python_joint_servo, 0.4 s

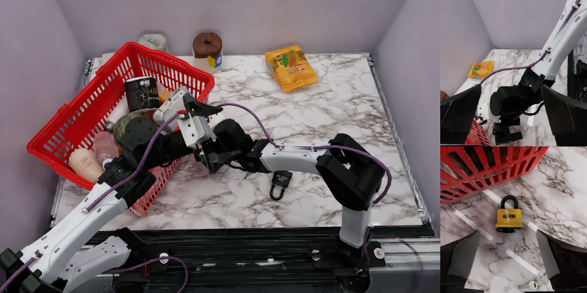R joints 51 109 65 4 9 6, 320 60 47, 58 48 -65, 64 -76 1, 99. L joints -38 52 47 9 31 12, 214 35 337, 35 -93 5, -90 -35 -24, 104. Camera -162 56 938, 49 -1 -87, -2 -100 0
right.servo_j([0.886, 1.900, 1.126, 0.070, 0.158, 0.108])
right.gripper.move(0.099)
left.servo_j([-0.672, 0.908, 0.815, 0.162, 0.537, 0.211])
left.gripper.move(0.104)

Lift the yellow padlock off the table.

right.servo_j([0.885, 1.963, 1.150, 0.118, 0.173, 0.123])
right.gripper.move(0.098)
